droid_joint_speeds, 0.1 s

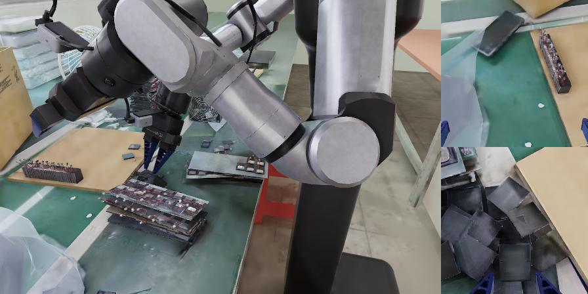R joints -61 -16 67 -73 -49 50 -85, 397 120 29, 24 49 -84, 90 -44 1, 33. L joints -4 27 21 -133 36 78 91, 439 316 245, 81 -11 -57, -14 -99 -1, 103. Camera 50 712 461, 23 -84 -49, -97 -26 0

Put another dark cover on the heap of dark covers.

[-0.18, -0.22, 0.09, -0.36, -0.07, 0.13, 0.25, 0.67, 0.00, 0.00, 0.00, 0.00, 0.00, 0.00, 0.00, 0.00]
